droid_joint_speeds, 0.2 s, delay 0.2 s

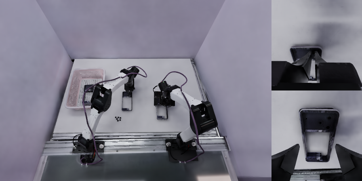R joints 20 90 56 -43 6 23, 267 -209 51, 26 -1 -97, -7 -100 0, 91. L joints -34 138 119 -58 -9 -33, 410 34 25, 26 1 -97, 0 -100 -1, 9. Camera -158 5 961, 52 -2 -85, -3 -100 1

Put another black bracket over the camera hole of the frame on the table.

[0.00, 0.00, 0.00, 0.00, 0.00, 0.00, 0.00, -0.03, 0.00, -0.05, 0.06, -0.01, -0.03, 1.00]
